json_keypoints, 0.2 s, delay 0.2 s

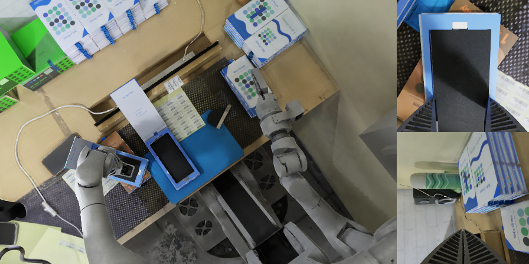R 571 -272 180, 88 -32 -35, -32 12 -94, 0. L 616 308 46, 10 9 -99, -62 79 1, 71. Camera 393 86 1403, 10 -7 -99, -57 -82 0
{"right": {"points": [465.1, -234.1, 221.1, 574.3, -273.3, 189.0, 567.8, -270.9, 170.2]}, "left": {"points": [603.6, 297.3, 165.0, 587.6, 343.3, 46.3, 643.6, 271.8, 45.8]}}

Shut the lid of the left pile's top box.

{"right": {"points": [465.2, -233.8, 221.0, 574.4, -273.1, 188.8, 567.9, -270.7, 170.1]}, "left": {"points": [603.9, 297.3, 166.4, 583.1, 349.5, 47.8, 648.7, 265.7, 47.2]}}
